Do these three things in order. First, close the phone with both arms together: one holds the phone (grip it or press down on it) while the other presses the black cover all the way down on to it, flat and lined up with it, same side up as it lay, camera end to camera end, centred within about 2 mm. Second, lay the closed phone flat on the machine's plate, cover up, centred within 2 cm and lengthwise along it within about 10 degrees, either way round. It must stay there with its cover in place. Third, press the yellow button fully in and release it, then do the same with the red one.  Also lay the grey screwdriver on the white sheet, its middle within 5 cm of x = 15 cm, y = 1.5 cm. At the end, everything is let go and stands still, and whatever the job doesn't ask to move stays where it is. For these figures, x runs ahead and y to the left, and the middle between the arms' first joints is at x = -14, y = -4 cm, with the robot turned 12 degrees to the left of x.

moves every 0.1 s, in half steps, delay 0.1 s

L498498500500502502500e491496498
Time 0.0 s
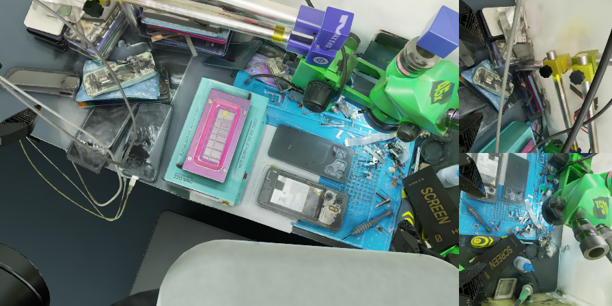C578 R574663259509583555598503480092e599628156 L416660313555556562574502433093e412644198

L495490505502504508500e470482497
L492480510503510518500e441462495
L499472513503518526500e413440498
L514468515503524528500e396418504
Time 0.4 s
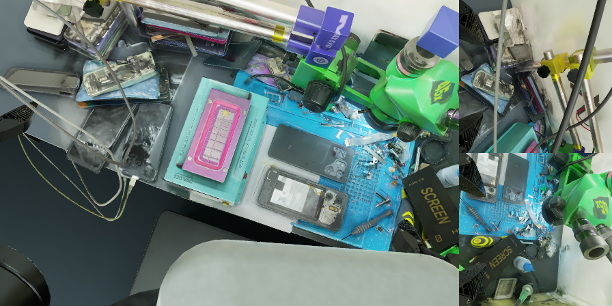C578 R574663259509583555598503480092e599628156 L416657314554559560570508429093e404639198

L536472513501530529500e386398515
L564484508499536527500e387382533
L592498497494540524500e395374556
L617516480490544519500e410376577
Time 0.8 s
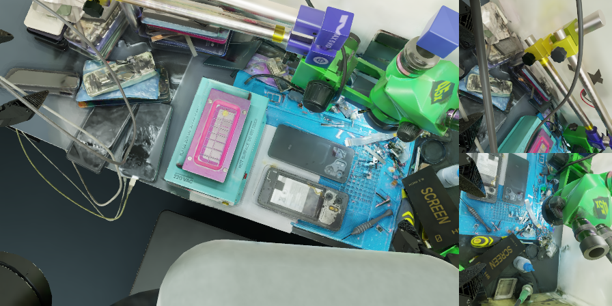C578 R574663259509583555598503480092e599628156 L426652317554568550552520417093e384619203

L630532460486544512500e429384593
L635546441481542507500e448396604
L631550423478538504500e466416610
L618548414478534502500e482436606
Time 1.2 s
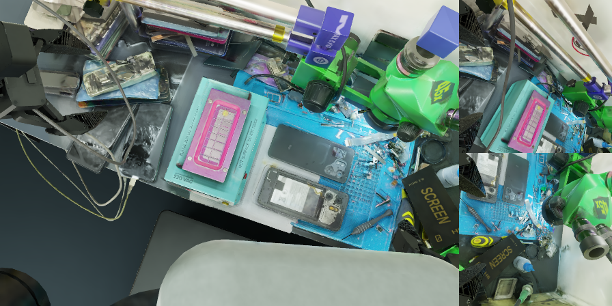C578 R574663259509583555598503480092e599628156 L451658309561575527526514404093e370598220

L598542415479526499500e494456590
L572532428483520498500e499472570
L541520452489512499500e503484543
L515508480496506501500e501494518
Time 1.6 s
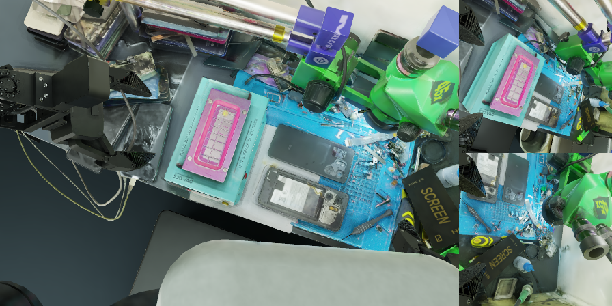C578 R574663259509583555598503480092e599628156 L469665295564576507510501400093e368589235

L505502495
hold
hold
hold
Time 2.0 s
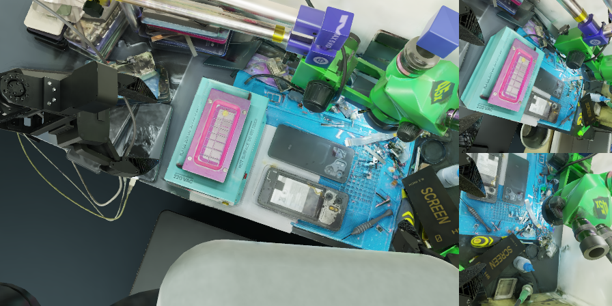C578 R574663259509583555598503480092e599628156 L470666293564577505508500400093e369589238

hold
L512502499500502500500
L524506496500504502500
L530508494500508502500
Re513482495 L528506495500508500500
R496512501e504488493 L526508497500506500500
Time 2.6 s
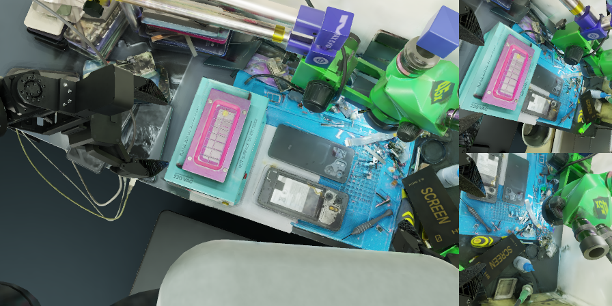C578 R573663259509583555598503480092e599628156 L474667292563577503505500400093e370589244

R496524501 L528508497500506502500
R488530503500502500500 L530508496499508502500
R490530502 L528508497499508502500
R486528503502502501500 L527508499500506502500
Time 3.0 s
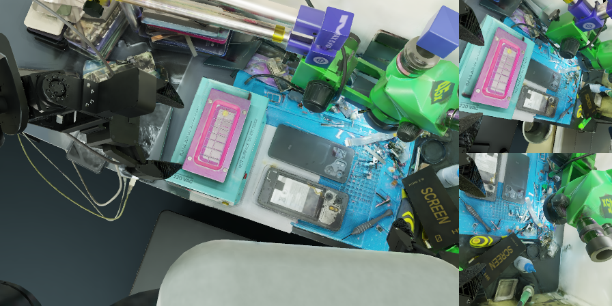C578 R573667259510582556598501479092e597629155 L480668292563578500500500400093e372588252

R489528505 L528508497500506502500
R488530503 L528508497500506502500
R490526502500502500500 L524508498500506502500
R490526502 L524508498500506502500
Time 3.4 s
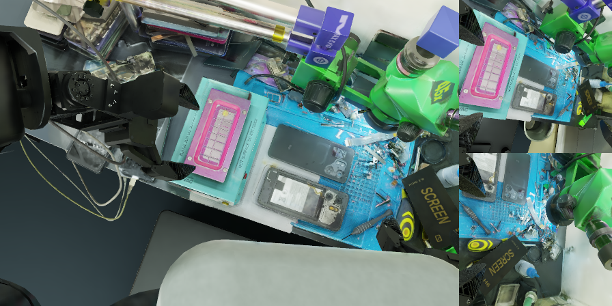C578 R572672260511582556598501478092e592632153 L486670291562579498496500400093e375587261

R488528503502500501500 L526508497500506502500
R490530502 L528510497500508502500
R490530501500502500500 L528510495499508502500
R488528501 L528510495499506502500
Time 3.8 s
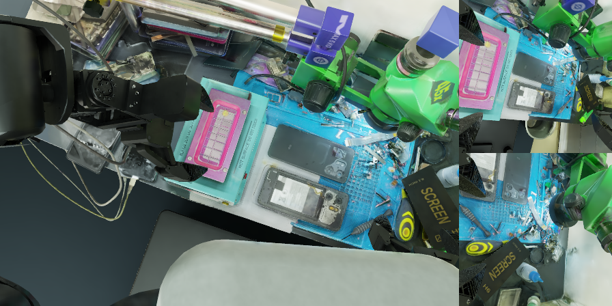C578 R571678261513581557597501478092e586635151 L491671291561579495491501400093e379586269

R486526502500502502500 L526508497500506502500
R490528502 L524508498
R488530503502502501500 L527510499500506500500
R488530503 L528510497500508500500
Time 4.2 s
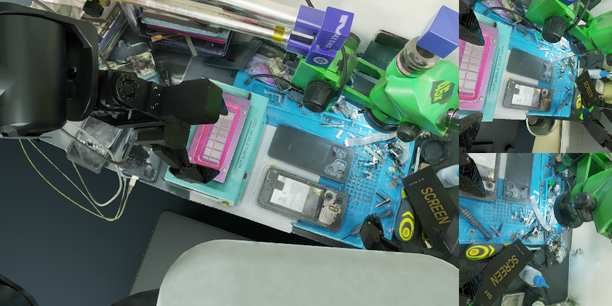C578 R569683262514580558597500476092e582637150 L496673290560580493487501401093e384586276

R485528500500502500500 L526510497500506502500
R490526502 L526510497500504502500
R488528503e504492493 L526510497500506502500
R488528503502496501500e515486492 L526512497
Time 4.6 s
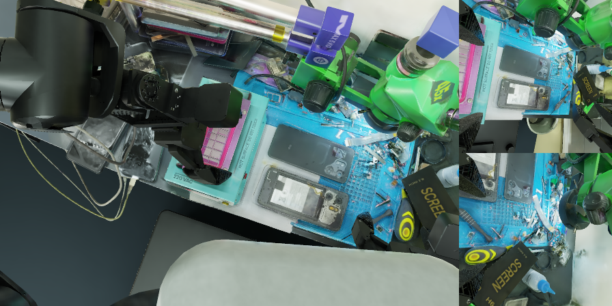C578 R568688263515580558597500475092e580637149 L502675289558581491483501401093e390586282

R488528501502492500500 L528512497500504500500
R485528500500486500500 L526514495500506500500
R484526502500480500500 L526514497500506502500
R484522502500470498500 L524516498
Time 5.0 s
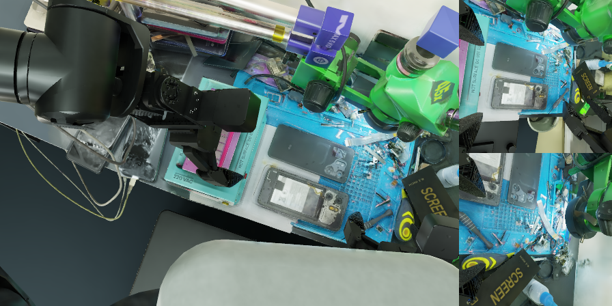C578 R565694264511579560598500482092e584634148 L507677288557581488479501402093e395586287

R482520503500464500500 L526516497500504500500
R486514503502462500500 L524516496498504500500
R488510503501462498500 L524516496498504500500
R487508499500462498500 L524518496500504500500
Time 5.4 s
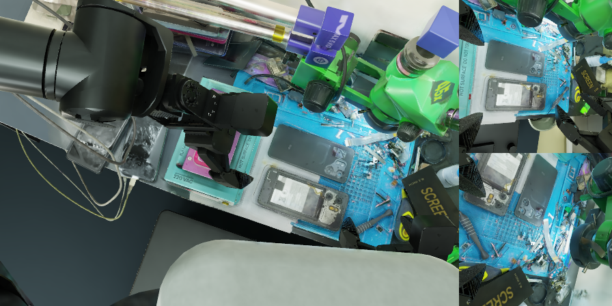C578 R561697264495579561600501507092e595627151 L511681288556581487477500403093e401587292

R488506501500462498500e569452536 L524520498500504502500
R490506502500462498500e566452539 L522520498
R488506503500460498500 L522518498500504500500
R488504503500462498500 L522520496
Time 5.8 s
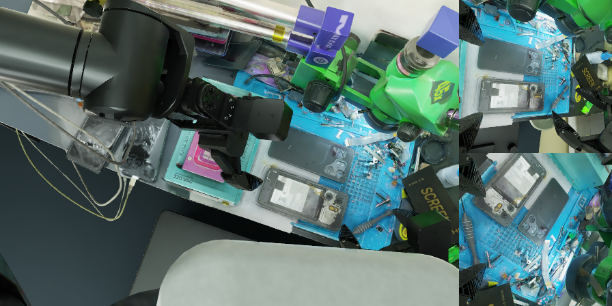C578 R558699264479579557594500533092e608619158 L516684287555582485474500403093e407589295

R488504503501462498500 L521520495
R486506502502460500500 L521520495500502502500
R487508499500460500500 L522520496500504502500
R490506501500462498500 L524520496
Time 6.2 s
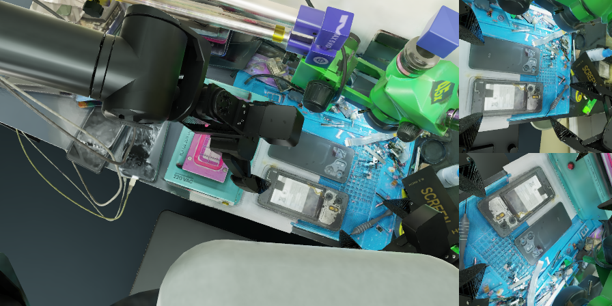C578 R555700265465579550581500558092e615613165 L520688286555582484472500404093e412591297

R490504502500464498500 L522520496500502500500
R492502502500478500500 L514512497
R495502503500480500500 L512510499500502500500
R489504499500472500500 L515512500
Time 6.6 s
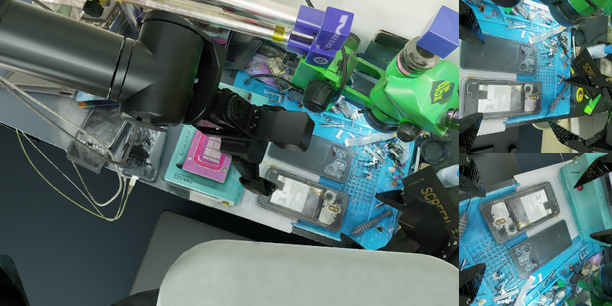C578 R553701265456580541568500573092e617613170 L523691285554583484470500404093e417593299

R492502502502474500500 L516512498
R492504500500478500500 L514512498500502500500
R490504501500478500500 L514510498
R490502502500480500500 L512510497
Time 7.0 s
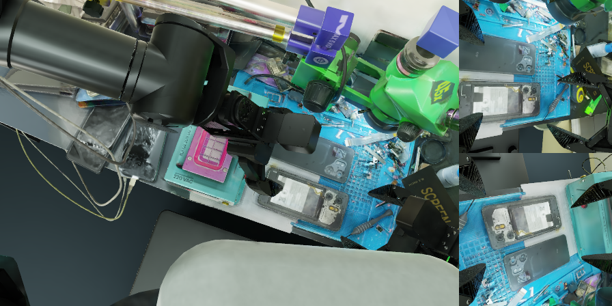C578 R552702265450580532554500584092e618614173 L526694285554583483469501405093e420595300

R492502502500482500500 L512508497498502500500
R494500500500484500500 L510508499
R494502500500484500500 L511508501
R494502500500484500500 L508508498
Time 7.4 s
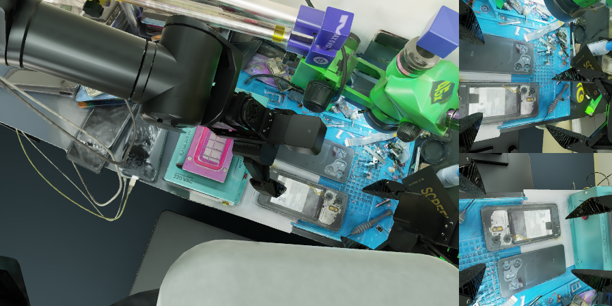C578 R550702265446580526544500590092e617616176 L528695285553583482468500405093e422596301

R494502500500486500500 L508506498
R496500499502488501500 L508504500
R495500497500490502500 L508504500500502500500
R497504497500492500500 L506504500
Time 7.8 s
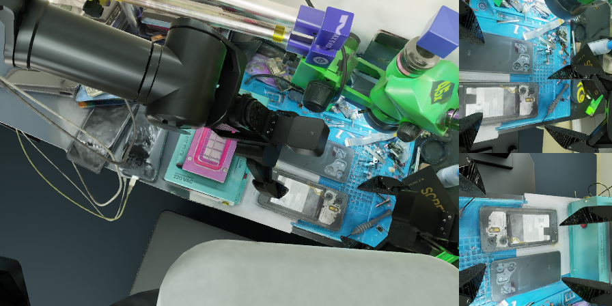C578 R549702265444580522536500593092e617617178 L529697285553583482468500405093e424597301

R498500499 L506504500
R497500497 L504504499
R499500496 L505504497
R499500496 L506504499
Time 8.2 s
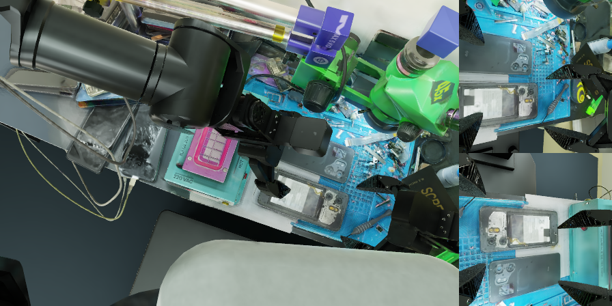C578 R549702265443580521534500594092e617618178 L530697284553583482467500406093e425597301

L506504500
L504502501
L506502500
L506502500
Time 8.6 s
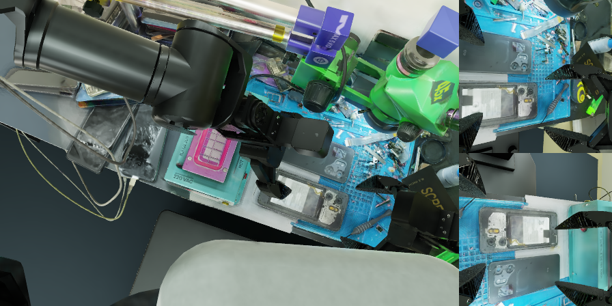C578 R549702265443580521534500594092e617618178 L530698284552583481467500406093e426598301

L506504500
L506504500500502500500
L506504500
L504502499
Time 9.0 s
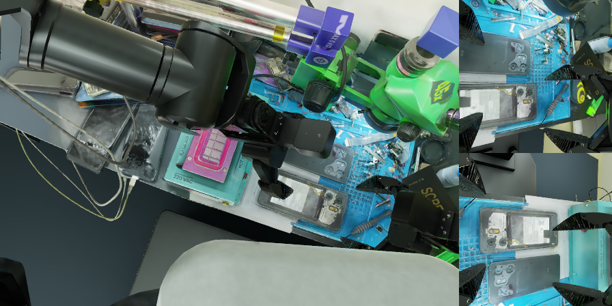C578 R549702265443580520533500594092e617618178 L531699284552583481466500406093e427598301

hold
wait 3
R496510501 L498508507
R492520502 L495514514501500504500
R487522505 L492520518501498506500
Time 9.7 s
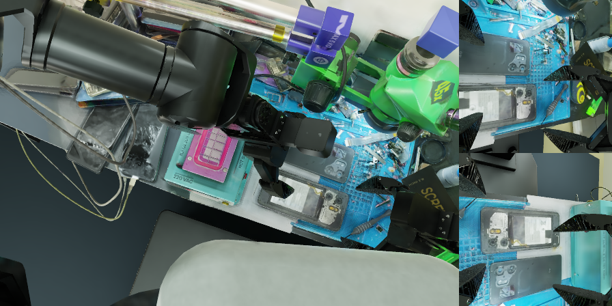C578 R549704265444580520533500594092e617619179 L531700285552583481466500406093e428599301

R487522505 L494518516503500505500
R489522507 L492520517
R493522504 L493520514501500506500
R495514503 L495514512
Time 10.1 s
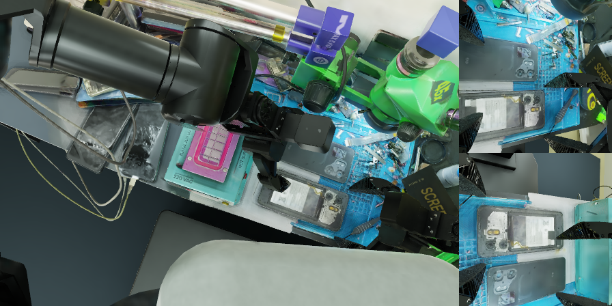C578 R547709265443580520533500594092e615622179 L530703289549585483466500406093e429599302

R497504503 L499508511
R497498505 L497510513
R497498505 L497512513500500502500
R497498505 L501510512
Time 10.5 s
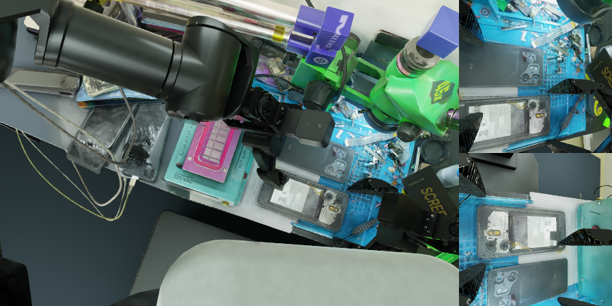C578 R547710265443580520533500594092e614623179 L530705291548586483466500406093e430600302

R497498505 L503506514
L503504514
L502504510
L502506508
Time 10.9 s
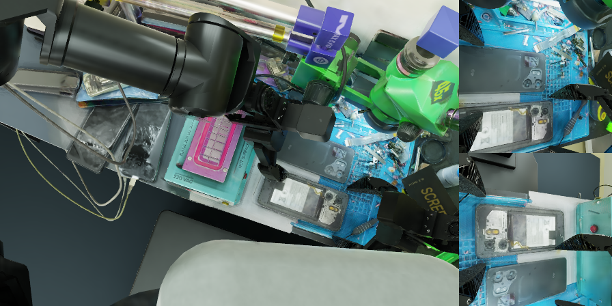C578 R547710266443580520533500594092e614623180 L530707293548586483466500406093e432600302

L504506507
L504506507
L503504505
L503504505
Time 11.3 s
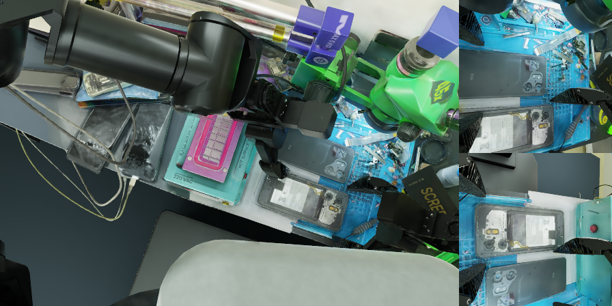C578 R547710266443580520533500594092e614623180 L531708295548586483466500406093e433601302

L503504505
L503502503
L502502501
L502504501
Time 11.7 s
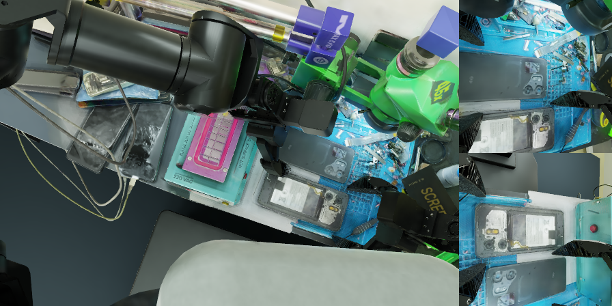C578 R547710266443580520533500594092e614623180 L531708296547586483466500406093e433601302

L502504501
L502504501
L504504499
L504504499
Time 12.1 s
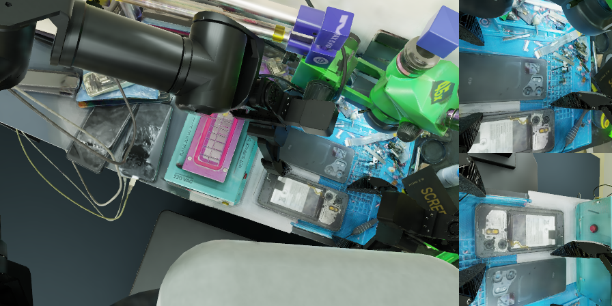C578 R547710266443580520533500594092e614623180 L532709296547586483466500406093e434601302

L504504501
L503504503
L502504501
L502504500
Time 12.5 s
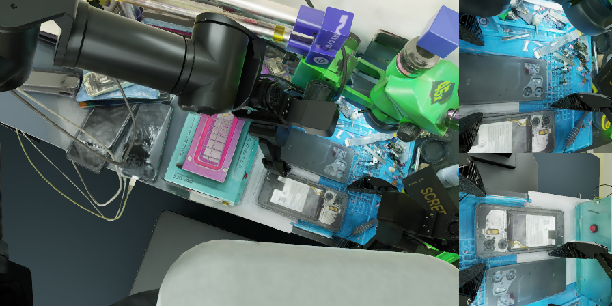C578 R547710266443580520533500594092e614623180 L532710296547586483466500406093e435602302

L502502500
hold
hold
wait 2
R500500500500500498473 L502500500500500502467
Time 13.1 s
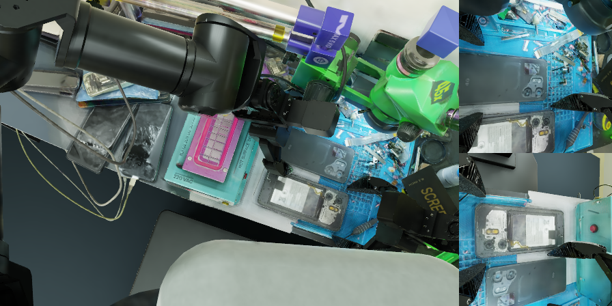C578 R547710266443580520533500594092e614623180 L533710296547586483466500406093e435602302

R500500500500500498473 L502500500500500502467
R498498500500498500477 L502498501500500500471
R500500498498500500487 L497502503500500500485
R500500500500500500487 L496502501500498500485
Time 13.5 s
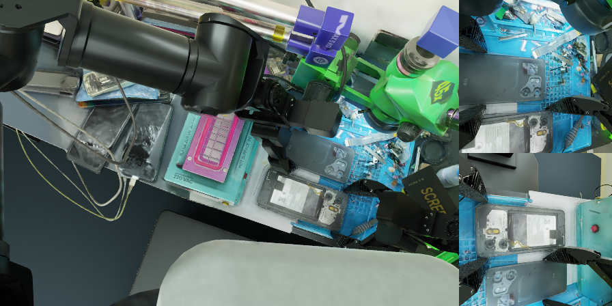C578 R547710266444580520533500594080e614623180 L533710296547586483466500406075e436602302

R500500500500500500487 L496502501500498502485
L496502501
hold
hold
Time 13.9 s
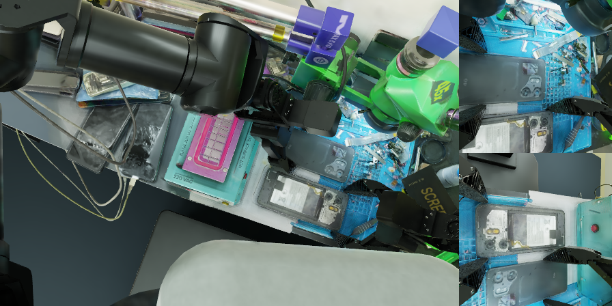C578 R547710266444580520533500594080e614624180 L533710296547586483467500406075e435602302

hold
L494492500
L490482501
L492478492
L497476486
L500482475
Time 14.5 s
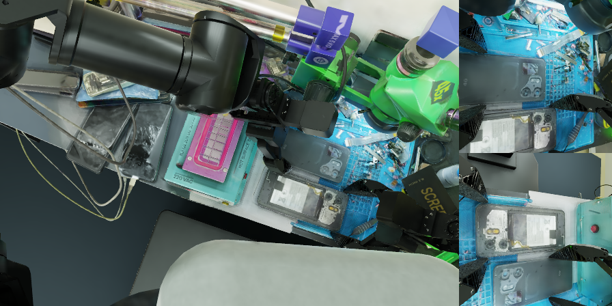C578 R547710266444580520533500594080e614624180 L530708295546587483467500406075e433601302

L502486475
L501486471
L500488469
L500488469
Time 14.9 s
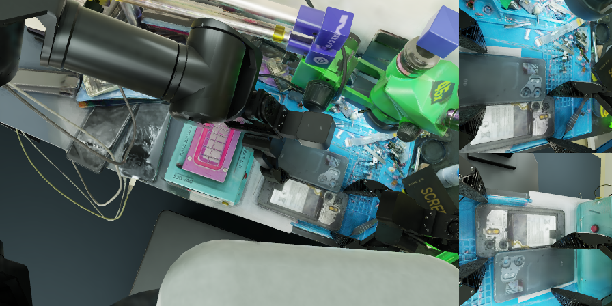C578 R547710266444580520533500594080e614624180 L529707290546587484467500406075e431600302

L500488469
L501488471
L502490477
L503490481
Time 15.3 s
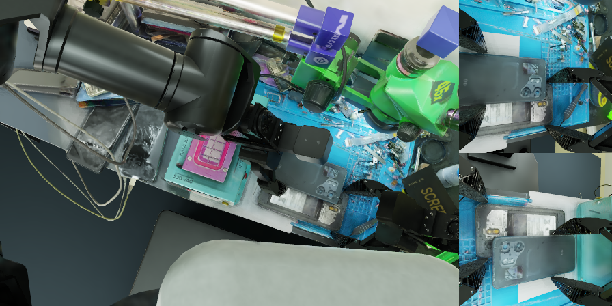C578 R547710266444580520533500594080e614624180 L528706285546587484467500406075e430600302

L501492481
L503490481
L503492481
L504490483
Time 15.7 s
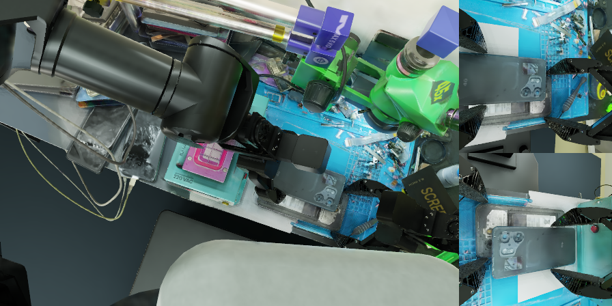C578 R547710266444580520533500594080e614624180 L527705281546587484467500406075e429600301

L502492485
L503492487
L503492489
L505492488
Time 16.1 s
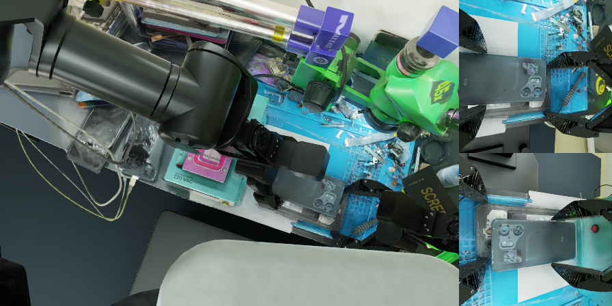C578 R547710266444580520533500594080e614624180 L526705279546587484466500406075e429601301

L506492490
L506492490
L506492490
L504492491
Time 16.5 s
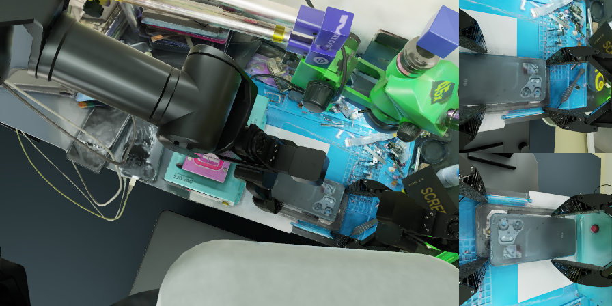C578 R547710266444580520533500594080e614624180 L526705277546587484466500406075e429601301

L504492491
L504492491
L506492490
L506492490
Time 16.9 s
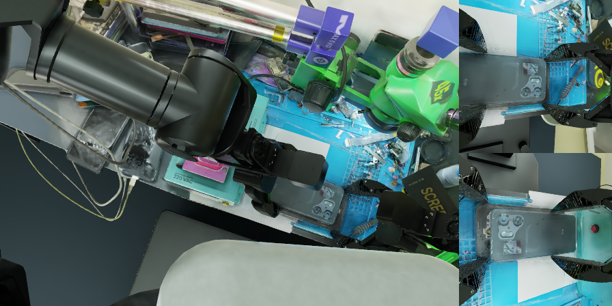C578 R547710266444580520533500594080e614624180 L525704275546587484466500406075e428601301

L506492492
L504492491
L504492493
L505494495
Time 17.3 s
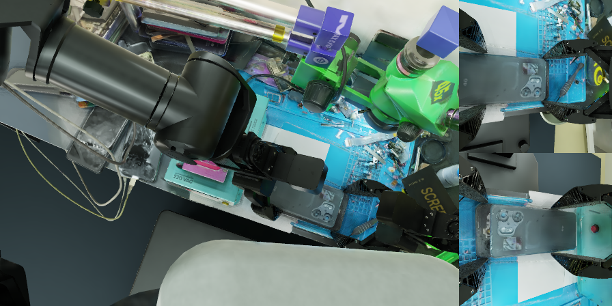C578 R547710266444580520533500594080e614624180 L525704274546587484466500406075e428601301

L508494498
L508494498
L508494500
L506494499
L506494499
L504496499
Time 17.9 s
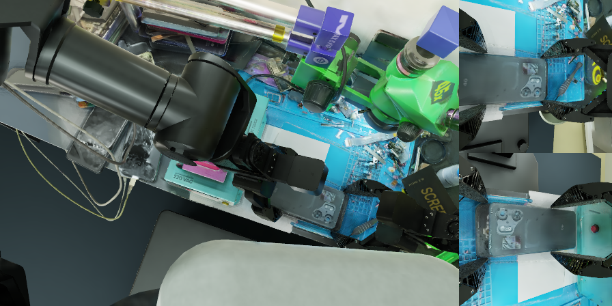C578 R547710266444580520533500594080e614624180 L525704273546587483467500406075e428601301

hold
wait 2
L504504499500502500490
L507506496
L507510496
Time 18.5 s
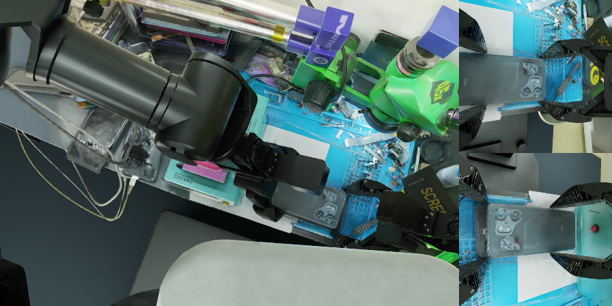C578 R547710266444580520533500594080e614624180 L526704273547587483466500406075e428601301

L507510494
L503506497
L503506497
L504508499
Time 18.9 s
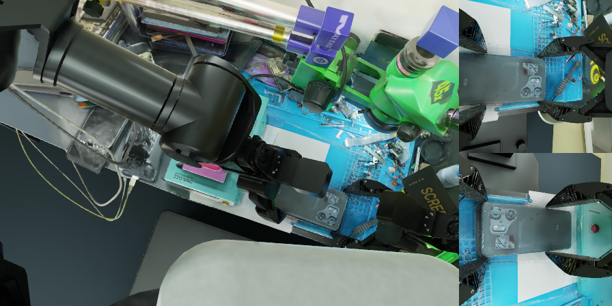C578 R547710266444580520533500594080e614624180 L527705273547587483466500406075e430602301

L504508499
L501508498
L500510498
L498510499
